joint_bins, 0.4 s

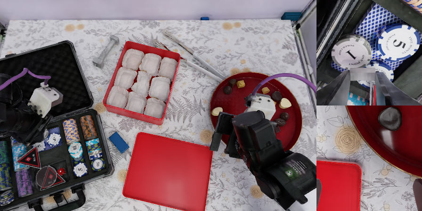R joints 25 70 49 -36 17 33, 276 -208 125, 61 -4 -79, -18 -98 -10, 88. L joints 7 98 71 -55 11 46, 313 337 83, 17 -17 -97, -64 -77 2, 23. Camera 146 -1 755, 34 -2 -94, -3 -100 1

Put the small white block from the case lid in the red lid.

128 128 128 128 128 128 255 89 112 123 127 116 69 35
